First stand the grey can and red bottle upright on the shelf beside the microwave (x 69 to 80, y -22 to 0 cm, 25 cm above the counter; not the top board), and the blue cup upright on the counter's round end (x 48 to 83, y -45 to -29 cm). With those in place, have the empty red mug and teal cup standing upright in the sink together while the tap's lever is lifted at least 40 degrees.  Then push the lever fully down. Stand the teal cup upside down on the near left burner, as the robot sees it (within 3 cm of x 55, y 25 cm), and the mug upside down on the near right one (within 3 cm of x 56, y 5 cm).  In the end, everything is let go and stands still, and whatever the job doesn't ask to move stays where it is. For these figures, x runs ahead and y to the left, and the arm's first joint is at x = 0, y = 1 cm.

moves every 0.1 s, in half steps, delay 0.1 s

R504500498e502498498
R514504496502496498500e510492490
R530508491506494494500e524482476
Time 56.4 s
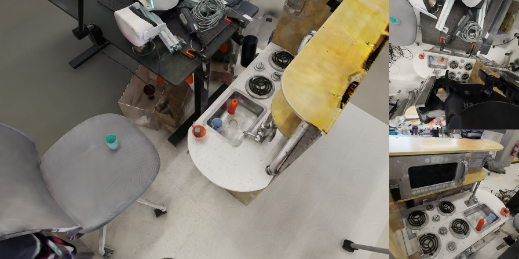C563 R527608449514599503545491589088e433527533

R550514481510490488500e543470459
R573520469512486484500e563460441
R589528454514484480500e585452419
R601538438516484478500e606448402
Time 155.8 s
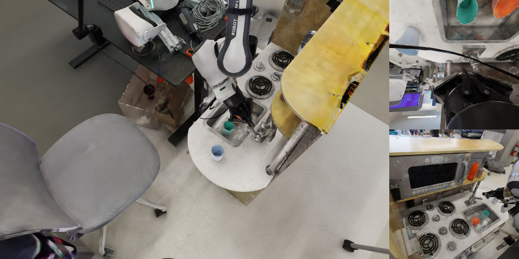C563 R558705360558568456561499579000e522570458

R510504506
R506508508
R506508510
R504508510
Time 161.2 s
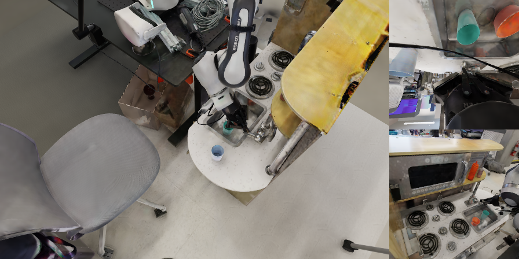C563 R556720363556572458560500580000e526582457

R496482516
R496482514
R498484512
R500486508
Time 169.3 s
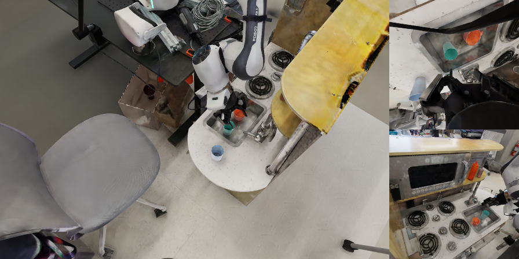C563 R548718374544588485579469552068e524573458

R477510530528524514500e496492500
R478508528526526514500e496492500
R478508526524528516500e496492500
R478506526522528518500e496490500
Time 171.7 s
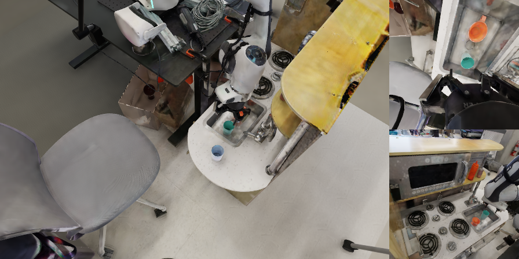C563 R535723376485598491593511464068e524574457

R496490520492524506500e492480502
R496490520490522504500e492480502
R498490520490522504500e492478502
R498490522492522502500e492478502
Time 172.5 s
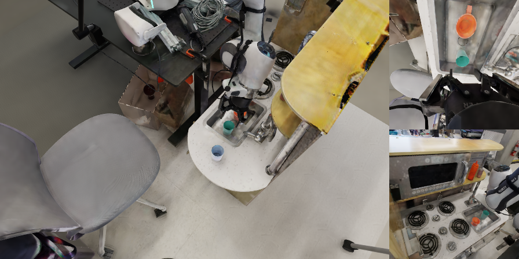C563 R539723374479596480583507445068e524574457

R494490526494516500500e492476504
R494490526496514500500e492476502
R492490526496514500500e492476502
R492490526498512498500e492476504
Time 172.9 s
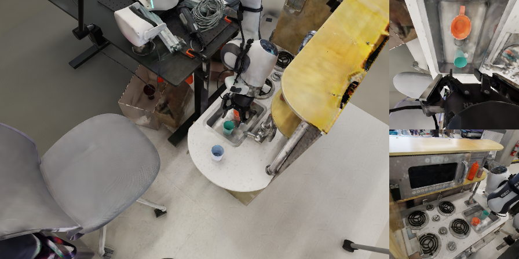C563 R541723375478594476579503439068e524574457

R490488526498510498500e492476504
R488488526498510500500e492476504
R486488528500508500500e492476504
R486490528502508500500e492476504
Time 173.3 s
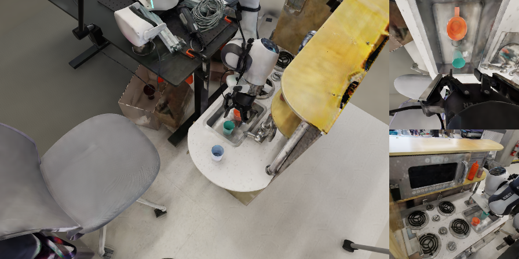C563 R542723375478594473577499436068e524574457

R486488528502506500500e492476504
R484488526504506502500e492476504
R482488526e492476504
R480488526
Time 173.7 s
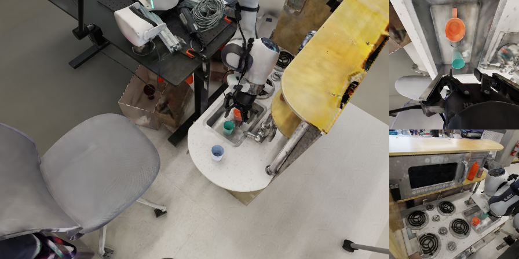C563 R543723375479594472576498435068e523574457

R480488526
R480488526
R482488524
R486488518
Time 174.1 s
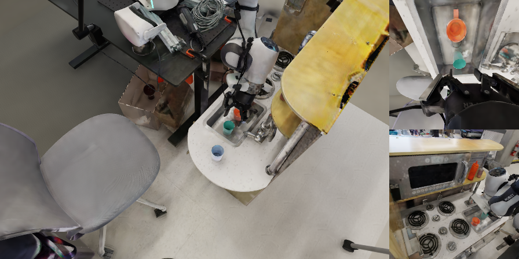C563 R542723376478594473575498434068e523573457

R490492512
R494496506
hold
hold
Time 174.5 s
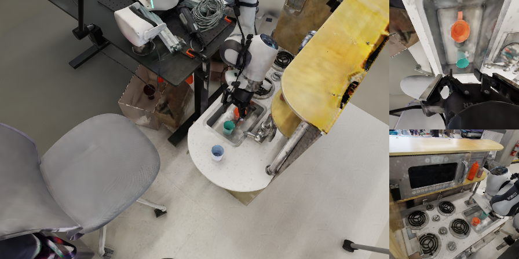C563 R540721378477594475574500433068e522571457

R500504496
R502504496
R502504496
R502504496
R502504496
R502504496
R502504496
R502504496
R502504496
R502504496
R502504496
R502504496
R502504496
R502502496
hold
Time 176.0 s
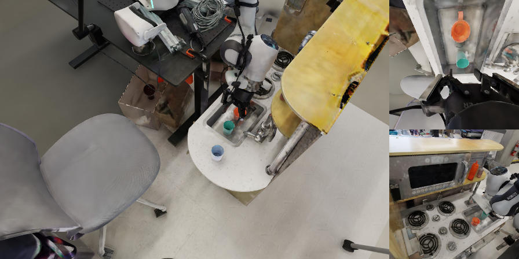C563 R540721378477594475575500433068e522571457

hold
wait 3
R498506500
R498512498
R498516498
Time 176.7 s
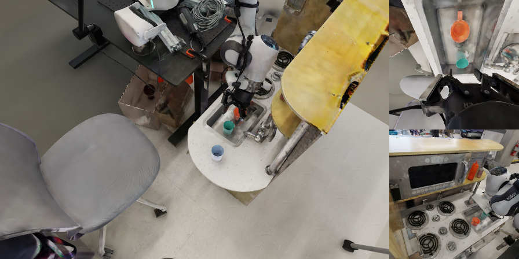C563 R540722378477594475575500433068e523571457

R500520496
R500522494498500498500
R502522494
R504524494
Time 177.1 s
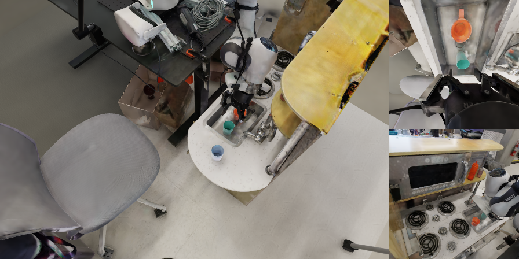C563 R540724378476594475575501434068e523573456

R506524492
R506524492
R506524492
R508524492
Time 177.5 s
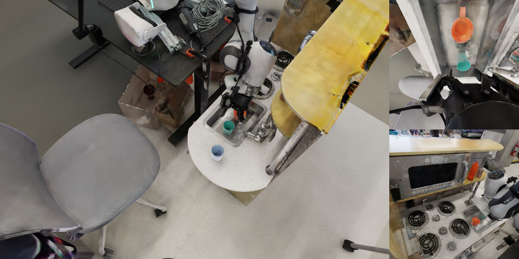C563 R539727377476594475575502434068e523576456

R508518492498500494500
R508520494498500494500
R508520494498502494500
R508522496498502494500
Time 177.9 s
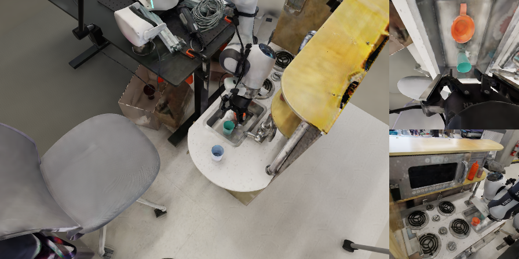C563 R539729377475593475575502434068e524578455

R510524496498502494500
R510526496498502492500
R510526494498502492500
R508526494498502492500
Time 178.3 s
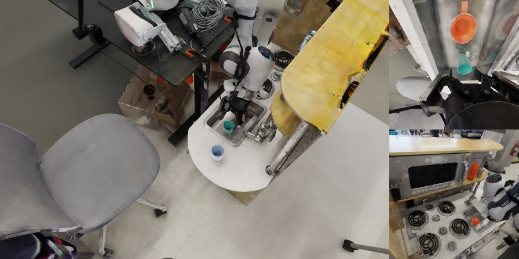C563 R539732376475593475575502434068e524581455

R508526494498502492500
R508526494498502494500
R510526496498502494500
R510524496498502494500
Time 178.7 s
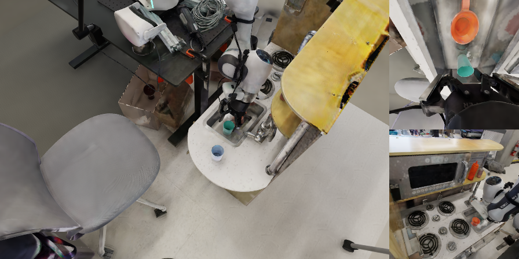C563 R538735376475593475576502435068e524583454

R510518496498502492500
R510512496498502492500
R510506498498504492500
R512504498498504492500
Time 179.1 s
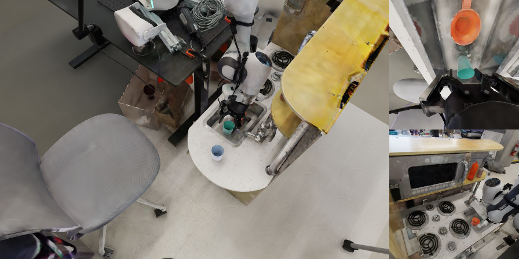C563 R538737376475593474576502435068e524585453

R512504500498504494500
R512504500498502494500
R508504500498504494500
R506504500
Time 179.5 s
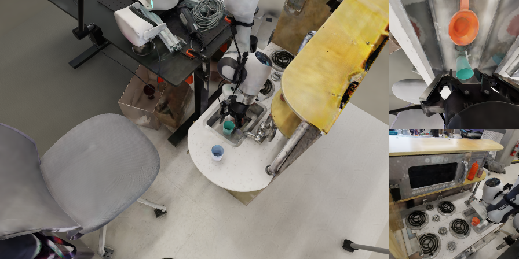C563 R539737375477594474576501435068e524586453

hold
hold
hold
hold
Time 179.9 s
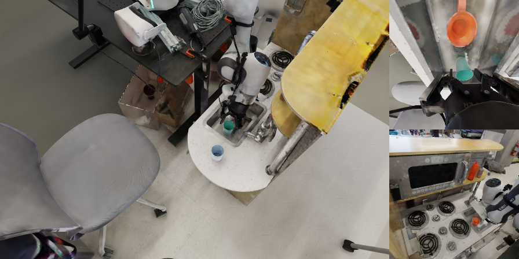C563 R539738375478594474575499433068e524586453

hold
R500498500500498500460
R500498500500498500460
R498498500500500500460
R498498502500500502460
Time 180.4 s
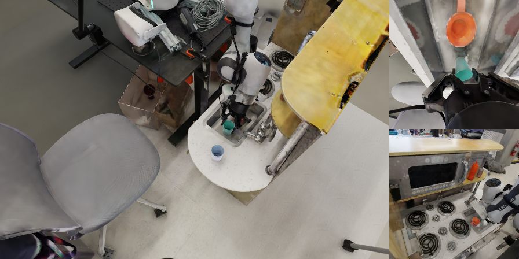C563 R540738375478594474575499433051e524586453

R498500502500500502460
R498500502500500502460
R498500502500500502460
hold
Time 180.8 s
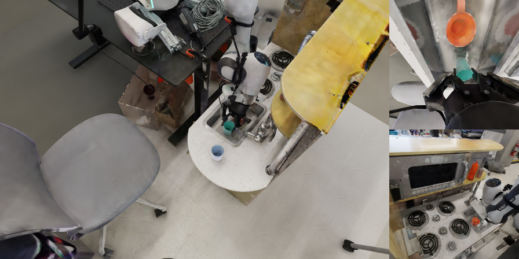C563 R540738375478594474575499433049e523586453

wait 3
R500480504504498498490
R502460506508498496490
R506424512516496490490
R508390516524496486490
R511366530536494481490
R515352544544494475490
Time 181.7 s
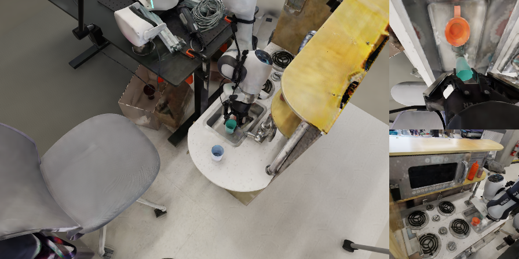C563 R542732375482596479575499434049e519580450

R523374562549492471490
R529400577551492471490
R532436587551490471490
R538464593551490471490
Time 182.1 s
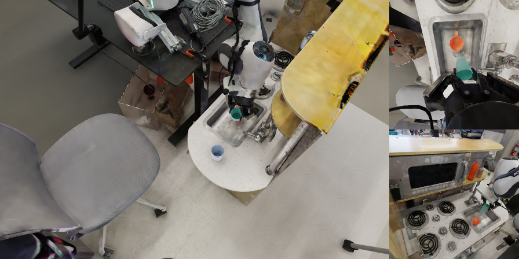C563 R546716381496600501576504435049e503566444

R542480591549490469490
R545486585549492469490
R547492577547492467490
R549496569547492465490
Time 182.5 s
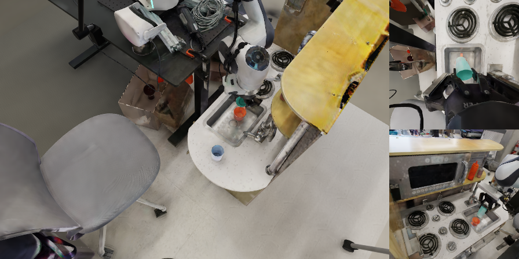C563 R553713395509596527579509439049e493566440

R551500561545492463490
R553502557545494463490
R555504555545494461490
R557504553545494461490
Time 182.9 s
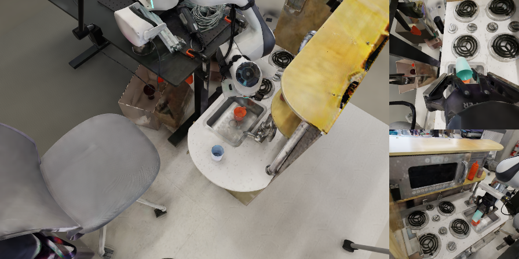C563 R559712407523585548582510444049e486572435

R557504553543494459490
R557506551543496459490
R555506549541496459490
R551506543539498461490
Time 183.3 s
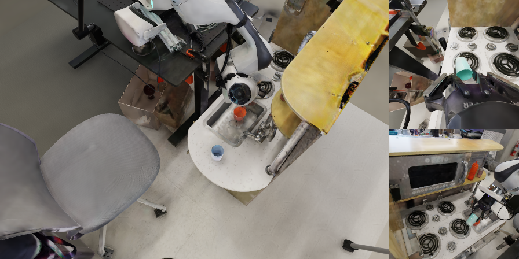C563 R566713418534567566585507448049e481584431

R544504527531498467490
R534512513522500474490
R524518502514500482490
R520518498510500486490
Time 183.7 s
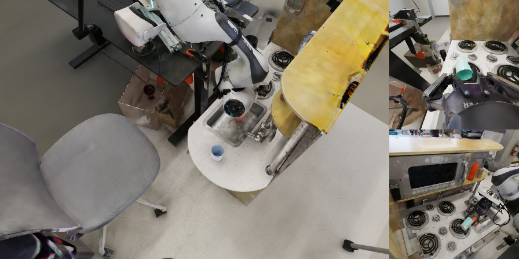C563 R571716424542551576587503450049e479596429

R516516496508500488490
R514512496506500490490
R514512496506500490490
R512510496506498492490
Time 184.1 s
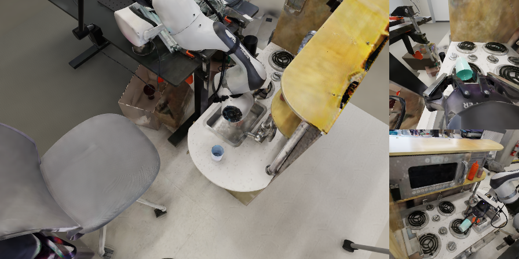C563 R572719426544546577587502450049e479603429

R512510496504498492490
R512510494504498492490
R510504494502500494490
R510500492e520506504
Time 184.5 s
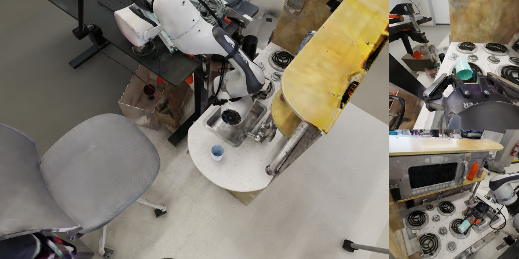C563 R573721426545543579587501450049e480606430

R508496490e518500504
R504498490
R500498490
R498498492
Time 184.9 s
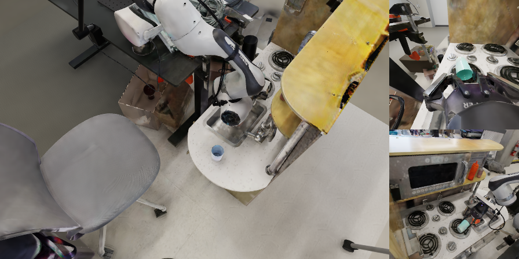C563 R574721426546541578586500449049e481607430

R498498492
R498498494
R498498498
hold
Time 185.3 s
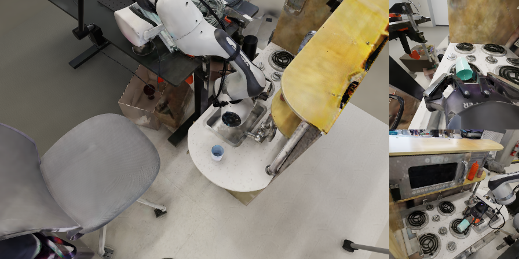C563 R575721425546541579586499450049e482608430

R496498502
R496498502
R496496500
R498496500
R498496502
R498496502
R498498504
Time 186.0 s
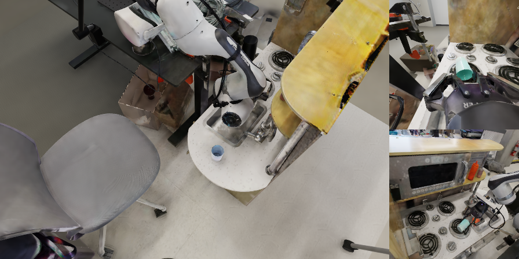C563 R574721425546542579587499450049e482607430

R498498504
R498500504
R498500504
hold
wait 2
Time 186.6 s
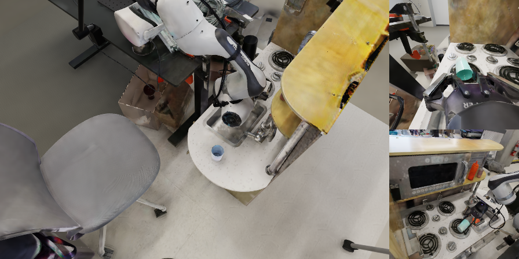C563 R574721425545541579587500450049e482607430

hold
hold
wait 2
R500500498500500500519
R502500498500500500519
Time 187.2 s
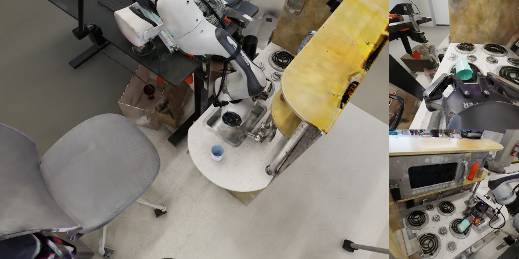C563 R574721426545541579587500451049e482607430

R502500498500500500519
R502500498500500500512
R502496498494500504500
R500490498488500506500
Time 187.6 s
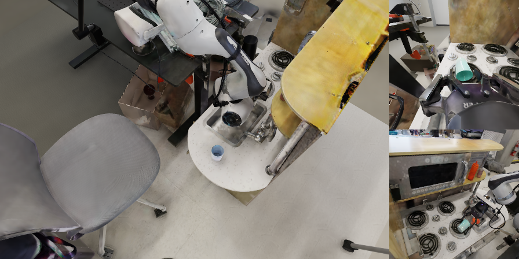C563 R574721425545542579587500451068e482606430

R500484500478500512500
R498476502472498518500e514398502
R496474508464498527500e526374508
R492474510459496535500
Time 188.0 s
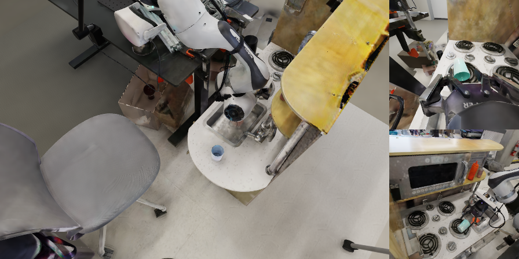C563 R575719424544550574586498450068e483599430

R494476516455496539500
R492478518453494541500
R490482518451494541500
R488486516451494541500
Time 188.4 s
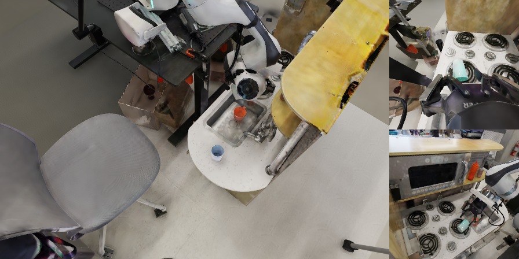C563 R576717425535570562587502450068e489583433

R488488514449494539500
R490488512449494537500
R494488512447496533500
R496486512447496531500
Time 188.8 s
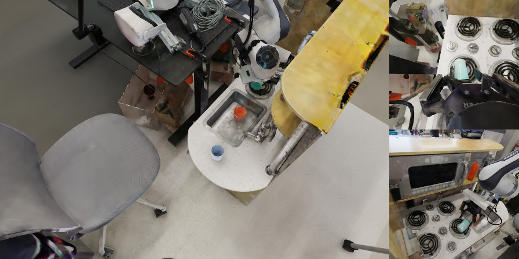C563 R576715426519588544587506450068e500569442

R498486514447496529500
R500486514448494527500
R502488514448494525500
R504488514446494523500
